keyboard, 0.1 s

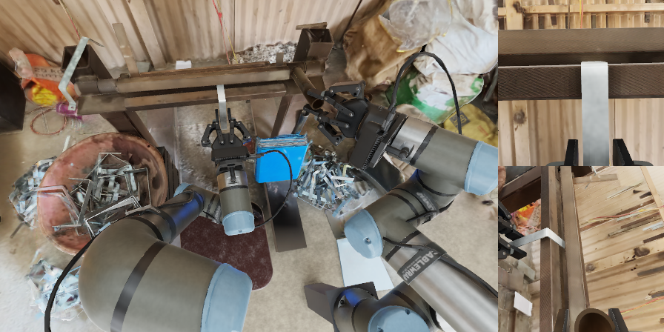R 158 434 307, -74 30 60, 2 -88 47, 32. L -37 599 371, -15 -7 99, 99 1 15, 29. Camera 1286, 6 94 34, 100 -6 0

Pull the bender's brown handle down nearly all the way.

R> f4 s2 i1 x1
